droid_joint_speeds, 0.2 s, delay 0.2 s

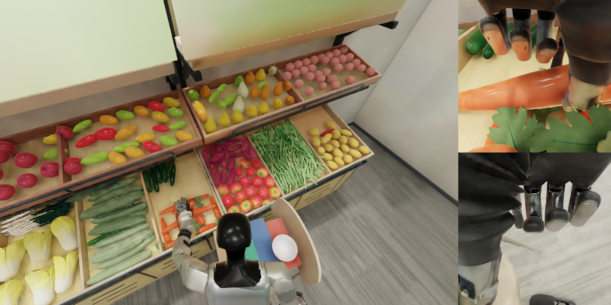R joints 0 -12 -14 47 -4 -1 -5, -48 -278 147, 27 54 -80, -2 83 56, 72, tips -17 -65 142, -16 -158 135, 5 -90 98, 16 -92 90, 31 -99 81. L joints -64 44 -30 44 33 25 3, 390 294 312, 16 1 -99, 87 47 15, 32, tips -15 85 137, -16 130 133, -3 95 93, 11 100 86, 25 101 78. Camera -73 7 1411, 63 1 -78, -3 -100 -3

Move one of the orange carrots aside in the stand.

[0.00, 0.00, 0.00, 0.00, 0.00, 0.00, 0.00, 0.00, 0.000, 0.000, 0.000, 0.000, 0.000, 0.000, 0.000, 0.000, 0.000, 0.000, 0.000, 0.000, 0.000, 0.000, 0.000, -0.05, -0.03, 0.01, 0.11, 0.00, -0.03, 0.02, 0.28, -0.017, -0.037, 0.009, -0.012, 0.039, 0.005, 0.000, 0.000, 0.000, 0.000, 0.000, 0.000, 0.000, 0.000, 0.000]
